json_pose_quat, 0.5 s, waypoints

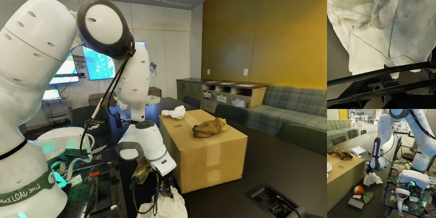R 440 -22 84, 23 -8 -97, 59 80 7, 43. Camera 270 -430 613, 35 89 -31, 92 -38 -6
{"arm": {"position": [0.440, -0.022, 0.084], "rotation": [0.121, 0.314, 0.942, -0.002], "gripper": 0.043}}

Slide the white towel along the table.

{"arm": {"position": [0.447, -0.103, 0.093], "rotation": [0.103, 0.137, 0.985, 0.016], "gripper": 0.003}}
